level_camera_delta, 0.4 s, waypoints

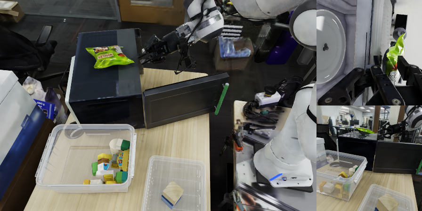R -67 562 665, -89 32 -32, -30 -95 -11, 33. Camera 849, 0 80 60, 100 0 0

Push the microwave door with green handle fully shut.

R623466425510512456484
